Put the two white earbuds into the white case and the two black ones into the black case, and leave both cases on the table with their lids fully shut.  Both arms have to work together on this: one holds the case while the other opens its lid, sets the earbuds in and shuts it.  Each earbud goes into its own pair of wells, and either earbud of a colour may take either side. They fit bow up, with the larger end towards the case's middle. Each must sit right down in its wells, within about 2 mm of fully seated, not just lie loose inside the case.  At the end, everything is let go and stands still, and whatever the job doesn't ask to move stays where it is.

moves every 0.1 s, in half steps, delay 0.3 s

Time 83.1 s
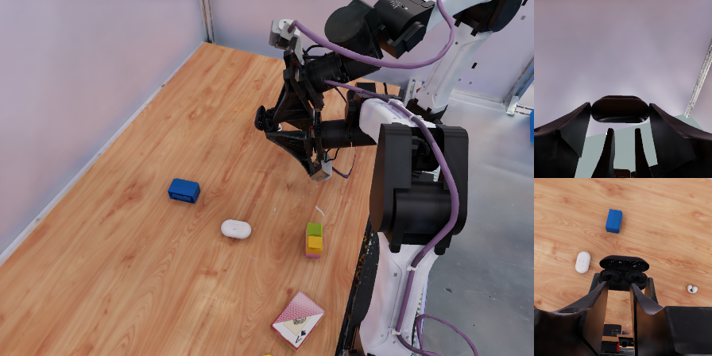C552 R504609376414551504505501600029 L503624380404525512486496401068

R495492491
R495494491
R495494491
R496496493
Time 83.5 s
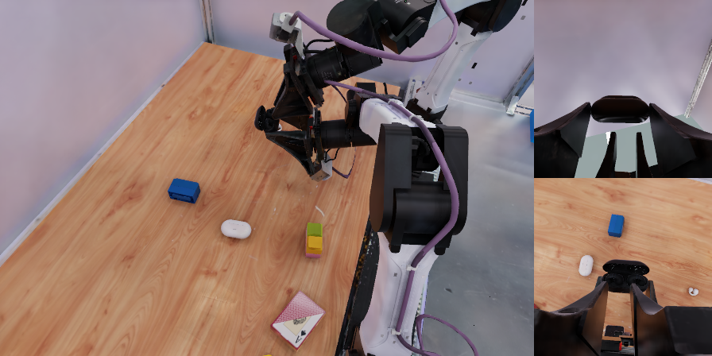C552 R503606376413549503505503600029 L503624380404525512486496401068

R498498494
R498500494
R499502496
hold
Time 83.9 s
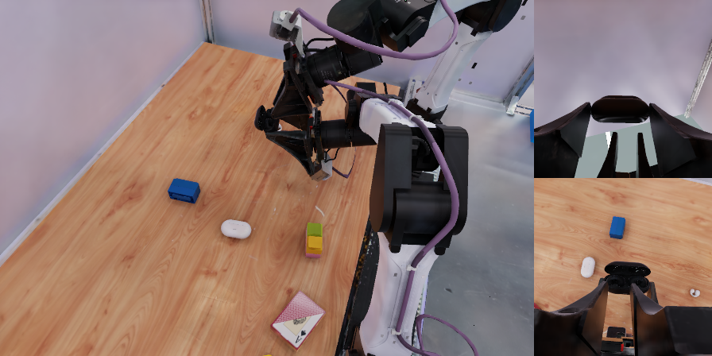C552 R503605375412548502505504600029 L503624380404525512486496401068

hold
L500504500
hold
hold
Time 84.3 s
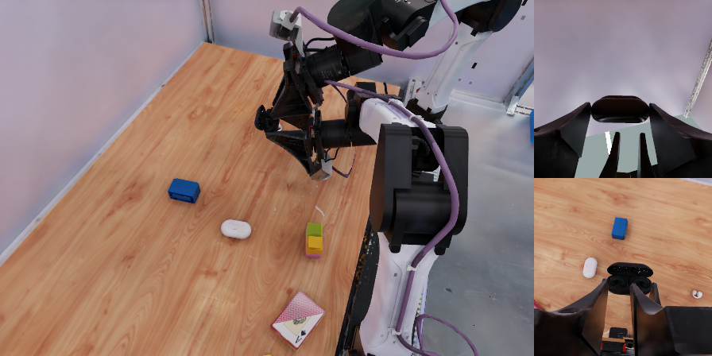C552 R503605375412548501504505600029 L503624380404525512486497401068

hold
R500504484481490487500
R502504467462480472500
R496500480442478454494
R494502502432480439494
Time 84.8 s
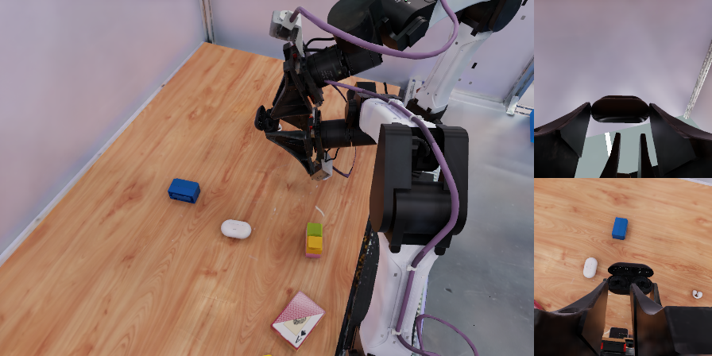C552 R503605374412548500503506600029 L503624380404525513486497401068

R500514516428480427489
R512526511426476421493
R525534503423472418489
R531534500420472415493
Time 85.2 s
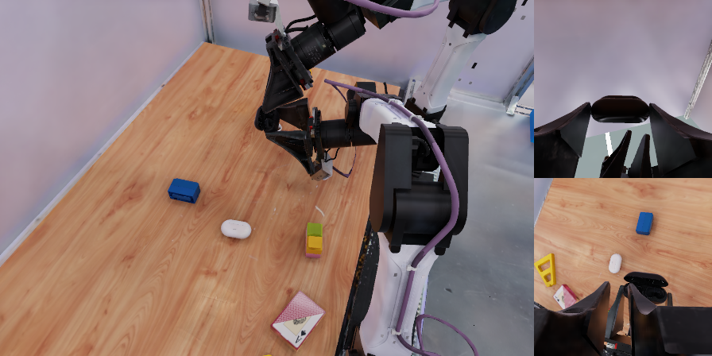C552 R495600376424560475501540592020 L503624380404525513486497401068

R531528503419474416492
R528520506419476419500
R523524507425482424490
R518526509433488431494
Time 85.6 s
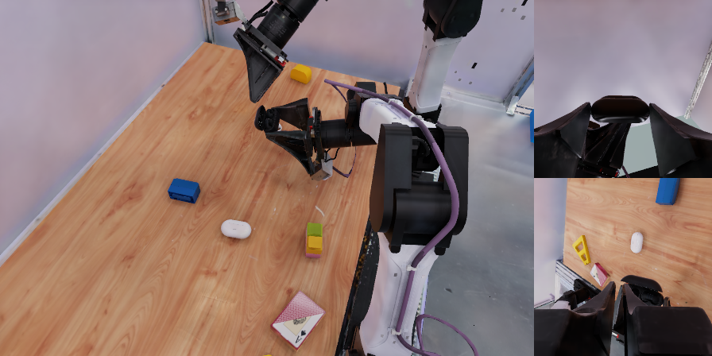C552 R491604381446568451511564576010 L503624380404525513486497401068

R507534499451490447500
R496536493464492462500
R504536486477494478500
R514536489483496485500
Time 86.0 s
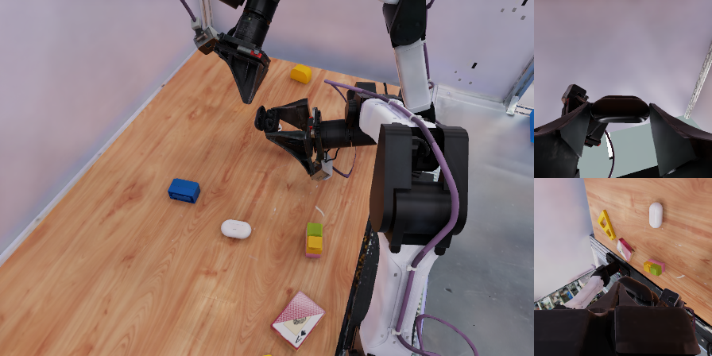C552 R486611385468564430530577556000 L503624380404525513486496401068

R522530489487496490500
R526526494489498493500
R527500496490498498500
R532480495490498500500
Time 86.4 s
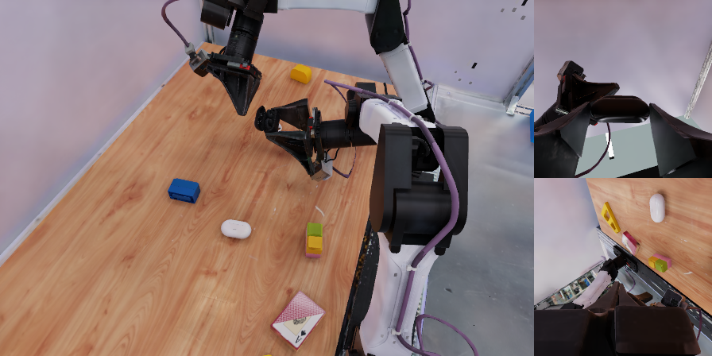C552 R485621384475562426537577552000 L503624380404525512486496401068

R537464495491498502500
R545460495491498502500
R547462495492498499500
R547466495490498498500
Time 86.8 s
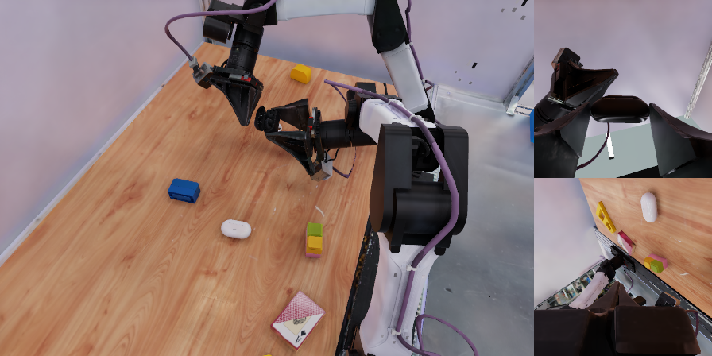C552 R487623384475562425537577552000 L503624380404525512486496401068

R542474494492498496500
R540480496491498495500
R533482496491498495500
R533484496492498494500
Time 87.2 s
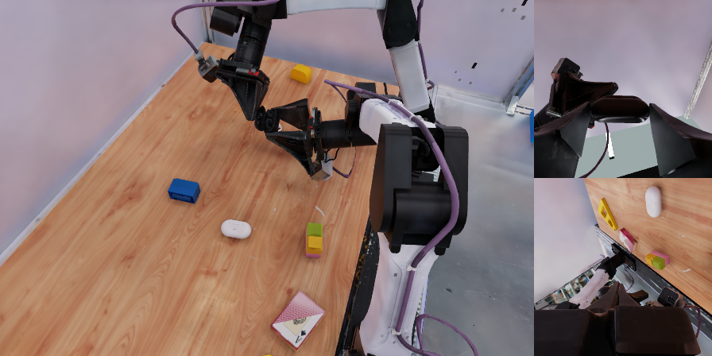C552 R490620383473561425535578551000 L503624380404525513486496401068

R533484496491498492500
R533484496491498492500
R533484496491498492500
R533484496491496492500
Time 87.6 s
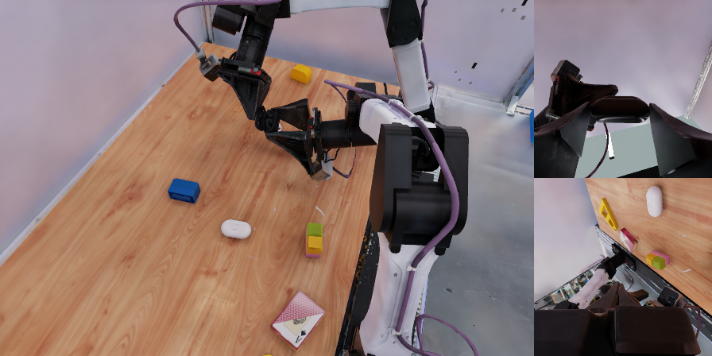C552 R490620383473561425534579551000 L503624380404525513486496401068

R532484495492496491500
R528486493492496491500
R521494494494498492500
R513500497496498495500
R503504500
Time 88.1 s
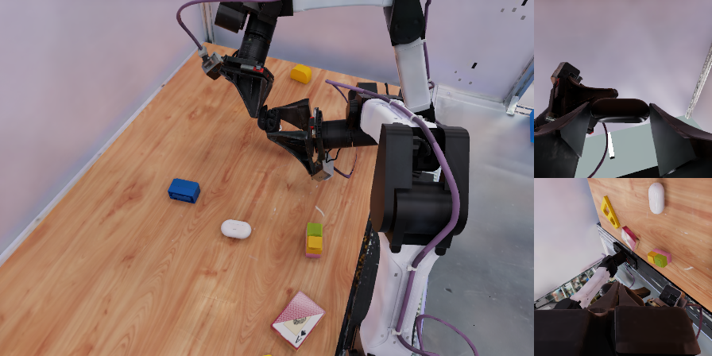C552 R492617383473559424535579550000 L504624380404525513486496401068

R496506501
R496506501
R494506502
R495506504
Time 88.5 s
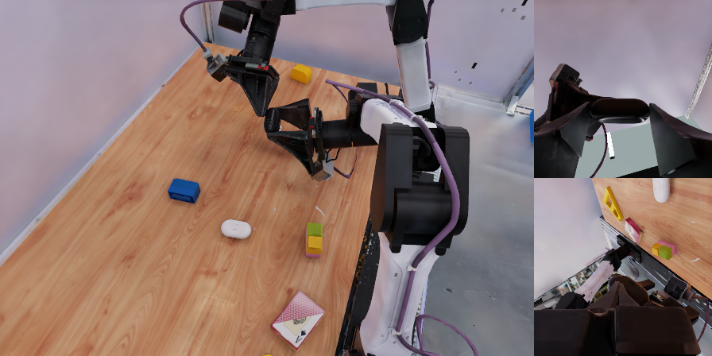C552 R494617383476558422537580548000 L504624380404525513486496401068

R497506503
R496506501
R496506501
R497506503
R497506503
R495500504 L499500498
R493494504501498502500 L499502498
R490480513 L498510501506500492490
R489466522 L504520505510502487490
R494458531 L511546514519500469490
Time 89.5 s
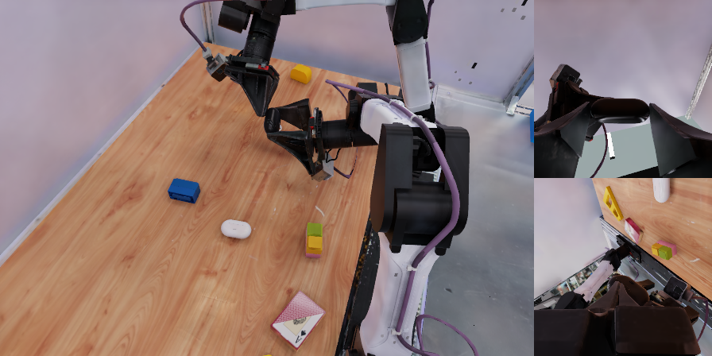C552 R494616383475558422536580548000 L504624380404525513486496401068

R498454538 L522568524526500453490
R502462537500502497500 L538596531532494432490
R506470529 L549622535533486417490
R505484516 L567650525527476406490
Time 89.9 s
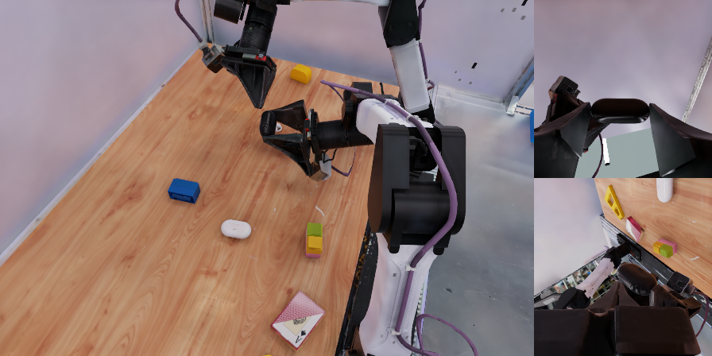C552 R493610386476559423534580550000 L502627380407533513487504401068

R504494507 L583664510520466398490
R499500506 L600658490513456396490
R494500505 L616646478509446397490
R491500505 L626624464500440402490
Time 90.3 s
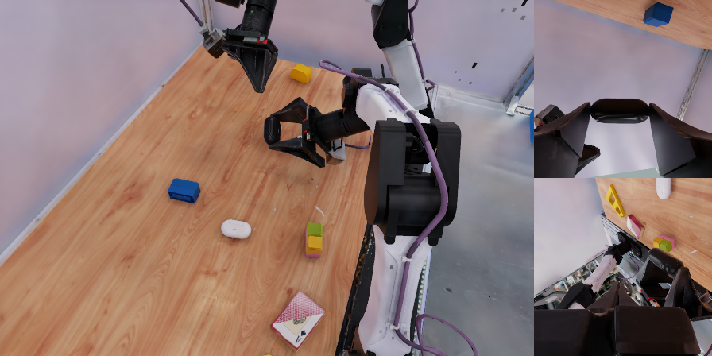C552 R494607389477560423536579550000 L507638387424563516501527404068

R491500505 L634610455491436407490
R490498503 L624600450484440420490
R491498502 L615592448478446432490
R493498501 L593592453478458451490
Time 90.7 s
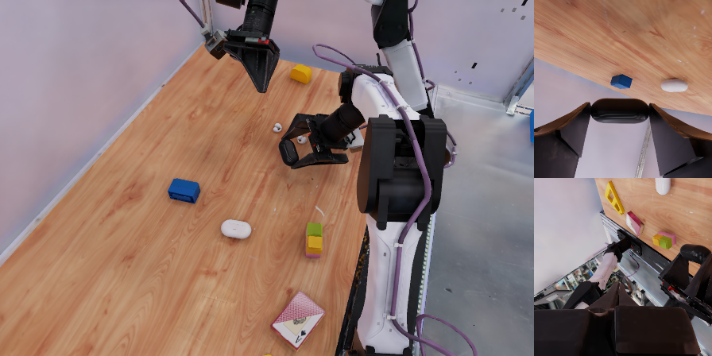C552 R494607389478560423536578550000 L519652387455589509536527411068

R493496501 L575590462480470462490
R494496499 L555582473484482474490
R496498501 L542578479486490483490
L535570482487494487490
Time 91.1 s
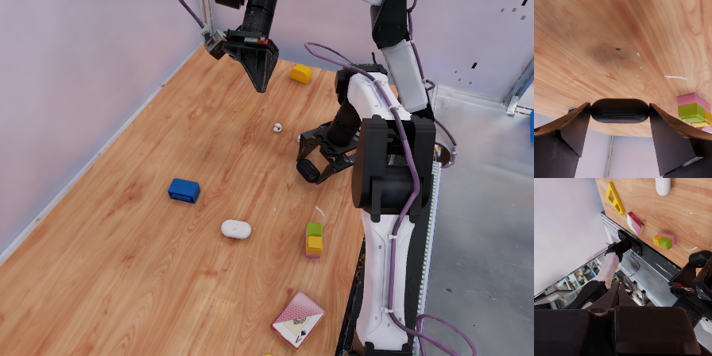C552 R494607389477559423536579550000 L529662383478597498560512421068

L530560489490496490490
L528548490491496492505
L528542490491498492500
L528538487491498492500
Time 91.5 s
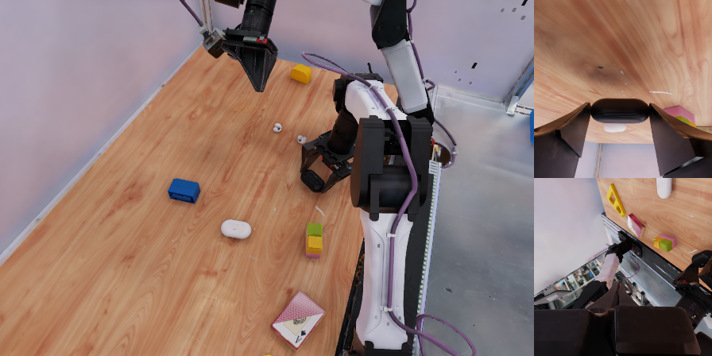C552 R493607389476559423535579550000 L531667381481598495563508423068

L527538486488500492500
L527538486488500492500
L525532487489500493514
L519520492493500495508
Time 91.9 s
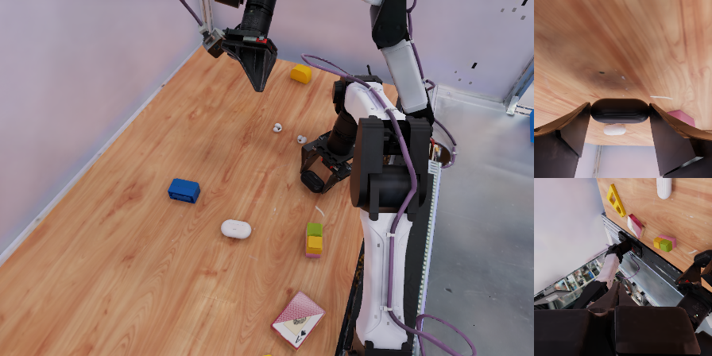C552 R493607389476559423535579550000 L531669381482598495564507423068

L515506496497500497506
L510498497
L507498496
L503498497
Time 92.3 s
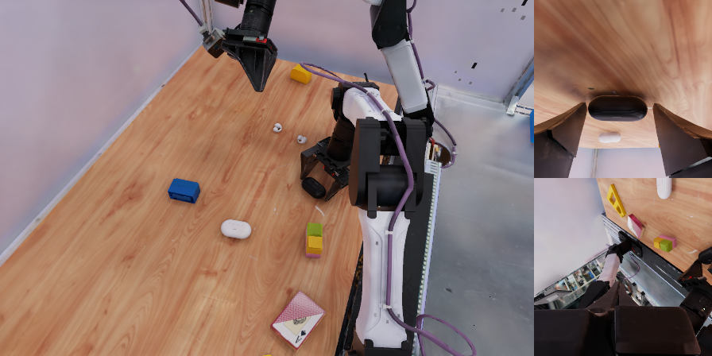C552 R493607389476559423535579550000 L533673380485598492565504424077

hold
L499496498500500500508
L499496498500500500508
L499496498500500500506
